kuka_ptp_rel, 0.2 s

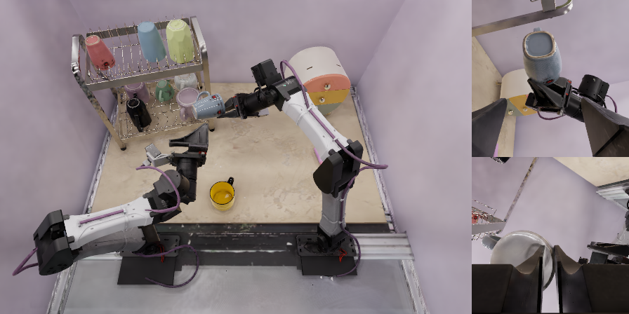R joints 31 113 119 -58 -37 106, 354 55 296, 10 76 -64, -86 -26 -44, 11. L joints -61 54 30 38 -62 -66, 258 111 321, 99 1 11, -10 -19 98, 88. Camera -169 15 954, 49 -1 -87, 0 -100 1

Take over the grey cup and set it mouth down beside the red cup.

R: PTP_REL {A1 0.02, A2 0.06, A3 0.10, A4 -0.20, A5 -0.02, A6 -0.05}
R: GRIP(0.0)
L: PTP_REL {A1 0.51, A2 0.36, A3 0.09, A4 -0.66, A5 0.45, A6 -0.32}
L: GRIP(88.9)
